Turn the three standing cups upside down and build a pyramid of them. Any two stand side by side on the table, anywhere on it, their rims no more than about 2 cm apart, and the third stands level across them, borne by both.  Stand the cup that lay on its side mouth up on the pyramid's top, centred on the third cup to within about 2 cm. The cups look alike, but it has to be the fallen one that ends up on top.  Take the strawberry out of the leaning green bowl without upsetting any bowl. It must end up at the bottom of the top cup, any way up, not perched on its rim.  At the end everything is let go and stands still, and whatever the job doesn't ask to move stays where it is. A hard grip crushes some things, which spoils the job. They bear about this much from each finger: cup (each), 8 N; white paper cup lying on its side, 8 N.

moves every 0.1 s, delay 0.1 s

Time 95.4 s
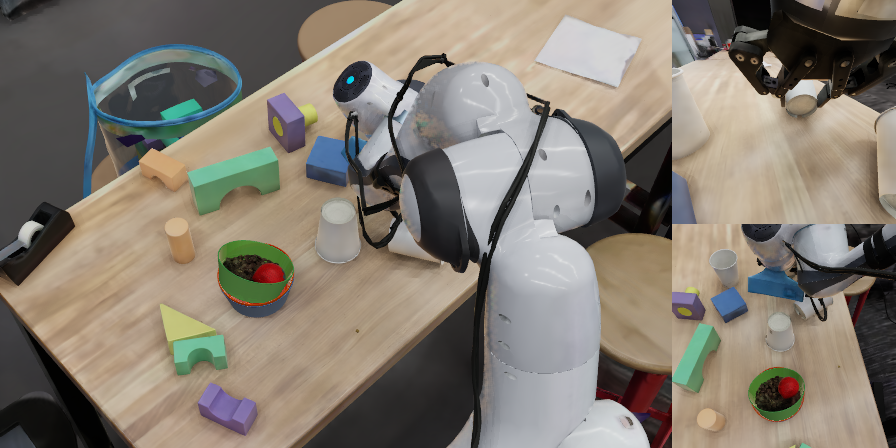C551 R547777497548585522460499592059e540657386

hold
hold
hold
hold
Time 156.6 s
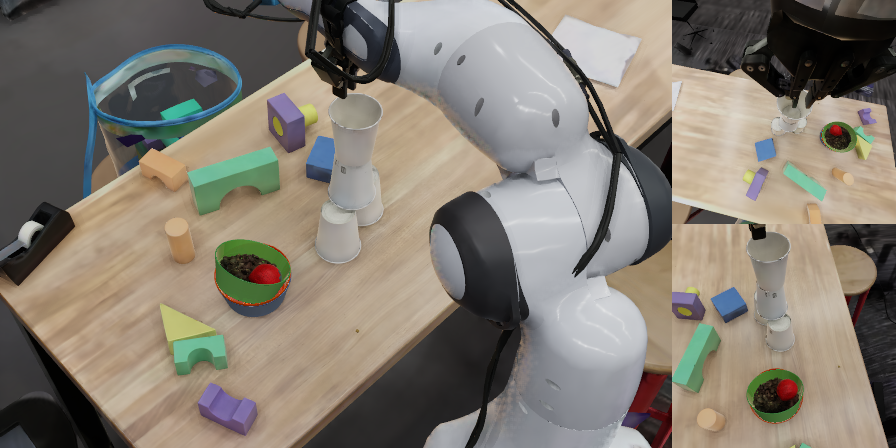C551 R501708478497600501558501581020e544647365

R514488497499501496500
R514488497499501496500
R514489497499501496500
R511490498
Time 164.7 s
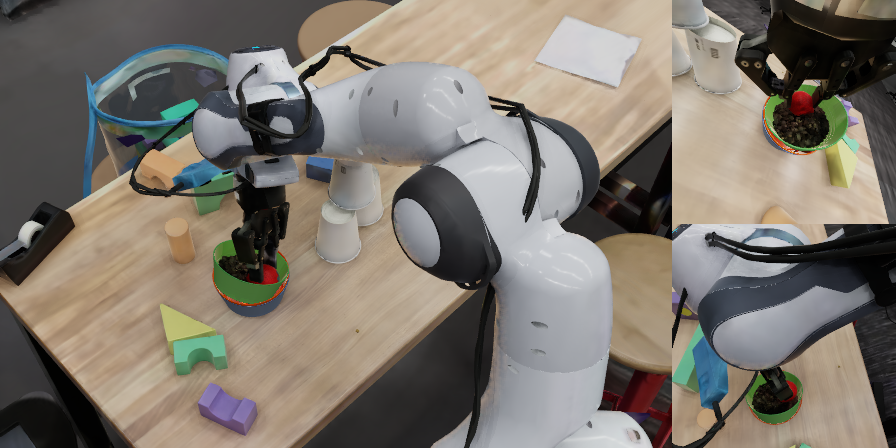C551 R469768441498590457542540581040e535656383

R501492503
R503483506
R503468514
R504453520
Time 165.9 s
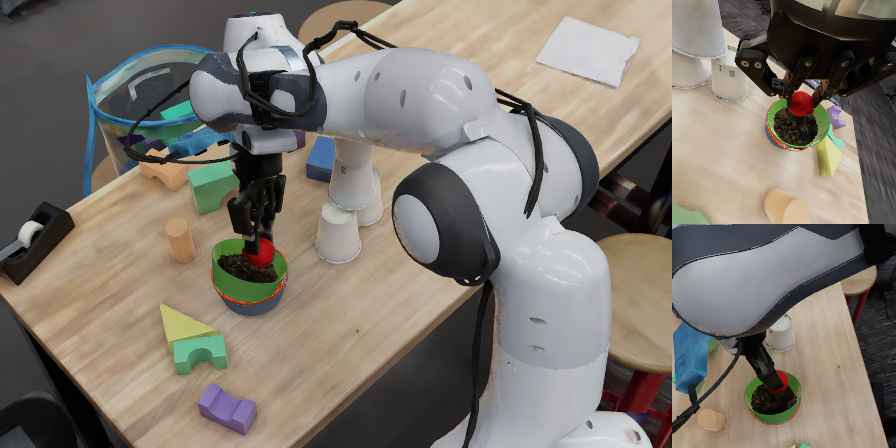C551 R468758446497589455541542581040e536657384

R505495501
R504497500
R503498499
R503499499
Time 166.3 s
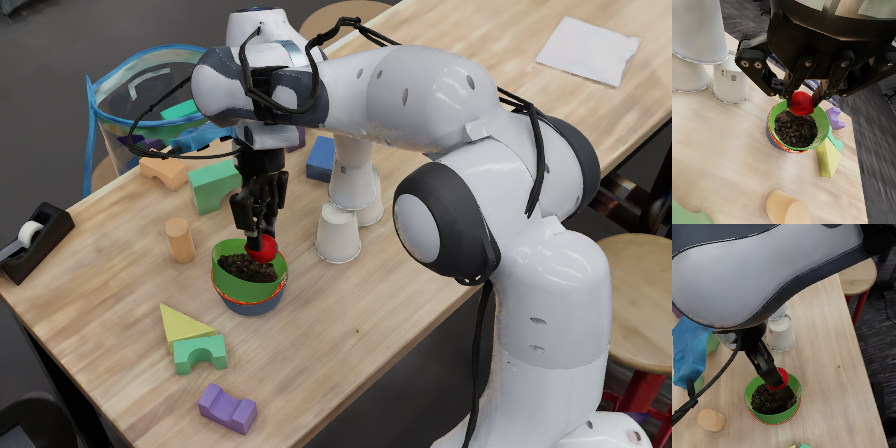C551 R469757447497589455542542581040e536657384

R502500499
R501501498
R501501498
R501502498
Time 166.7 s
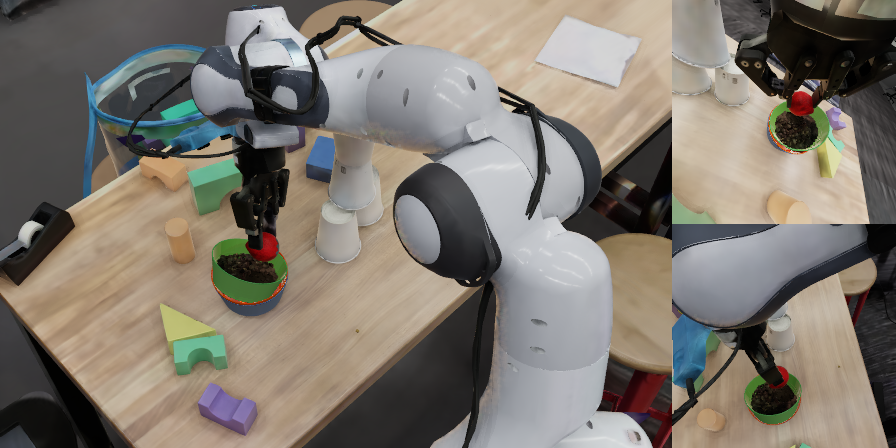C551 R470756447498590456542541581040e536656384

R501502498
R500502498
R500501498
hold
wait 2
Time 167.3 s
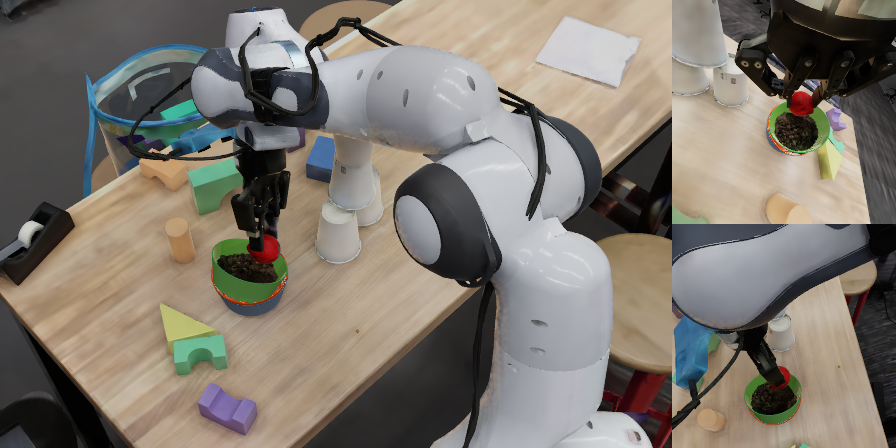C551 R470756446498590456542541581040e536656383

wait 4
R501490503501500501490
R504480505502500501490
R511463511505500500490
R518449516507500500490
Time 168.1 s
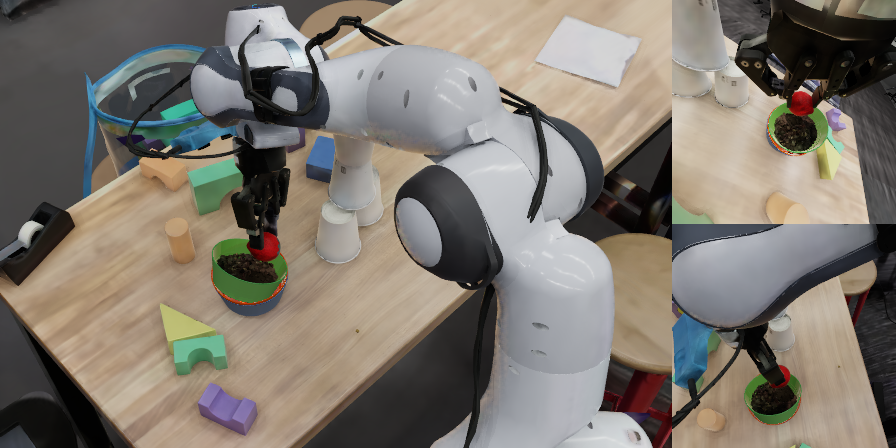C551 R470754447498590457542539582040e536655382

R525438521508499500490
R531434524509499500490
R533434526509498500490
R534437527509497500490
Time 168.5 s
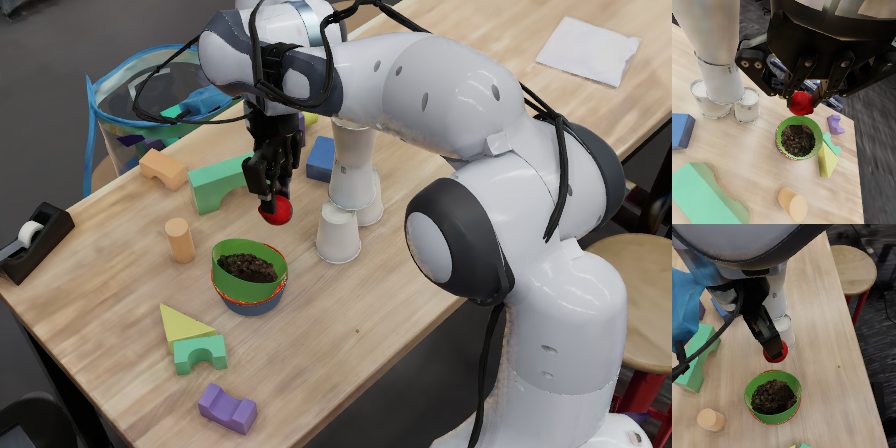C551 R477738453498594467544530585040e538651375

R533439527509497500490
R532440527508497501490
R534443528509497501490
R535446530509497500490
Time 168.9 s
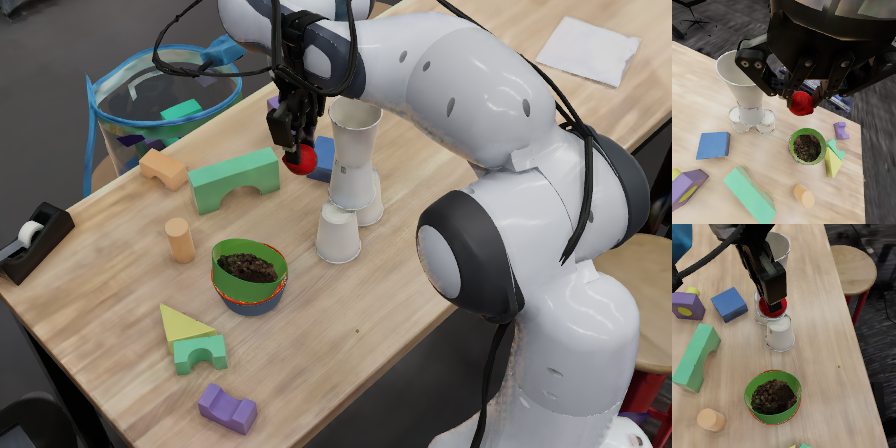C551 R486719460499598479544519587039e541648368

R535460529509497500490
R531473527508497500490
R527485523506497500490
R521492521506497500490
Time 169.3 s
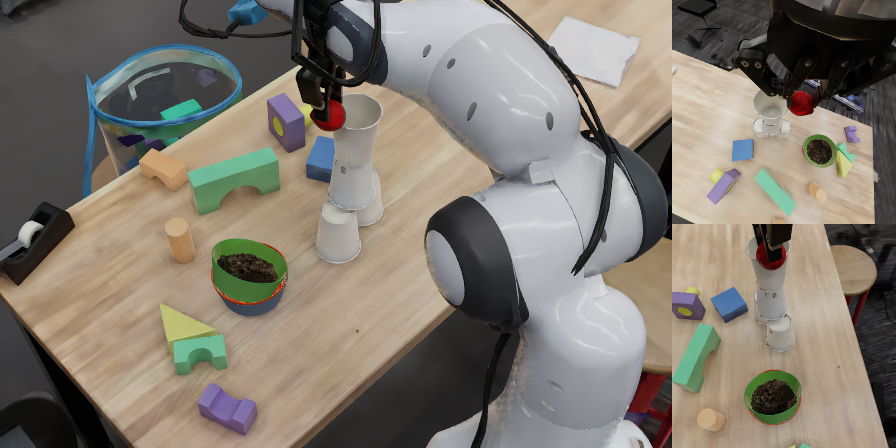C551 R496707468499600490545509589039e542647365

R514496518504497500490
R512498516504497500490
R511500514503497500490
R511501513503497501490
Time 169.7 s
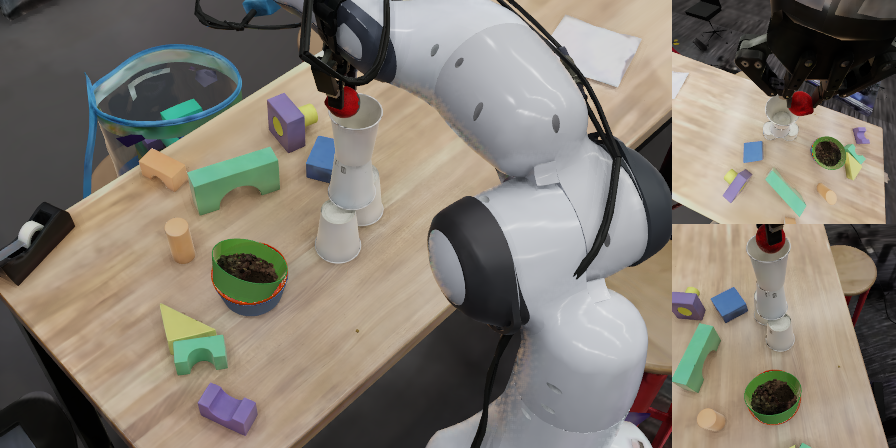C551 R501705472500600495545505589039e543647364

R511501512503497501490
R512502511503497500490
R511502510503497500490
R511503509503497500490
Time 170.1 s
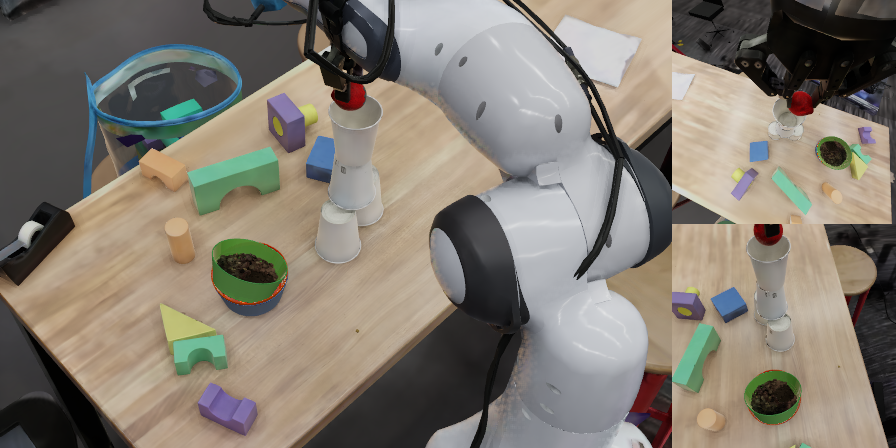C551 R503704474500600498544502590039e543647364

R509503507502497500490
R507503505501497500490
R505503504
R504503504
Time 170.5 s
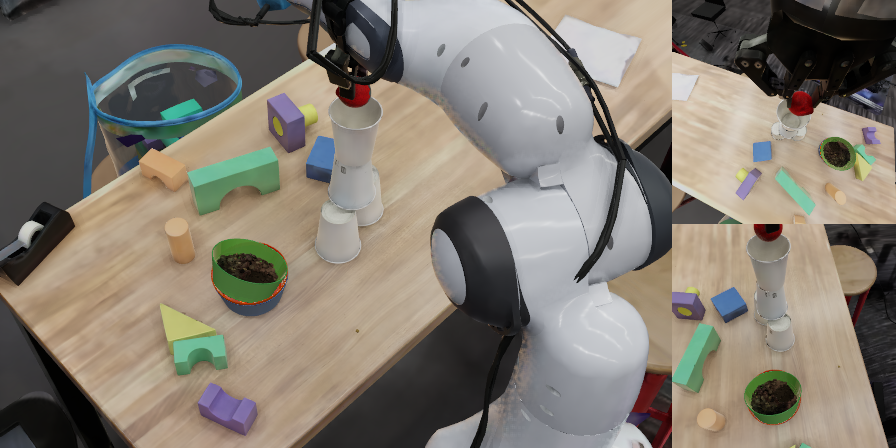C551 R505704476500600500544500590039e544646363

R504504504
R504504504
R504503503
R502502502
